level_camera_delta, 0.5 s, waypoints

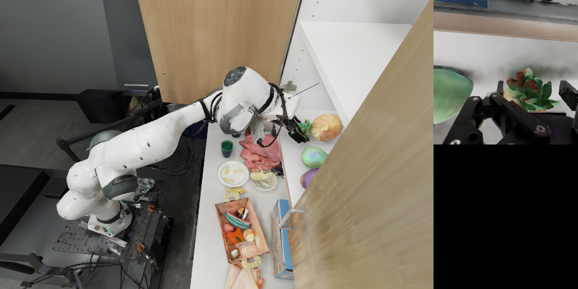R 297 523 506, 74 67 6, -8 0 100, 78. Camera 1057, 0 76 65, 100 0 0

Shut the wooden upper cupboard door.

R344442476500500499501
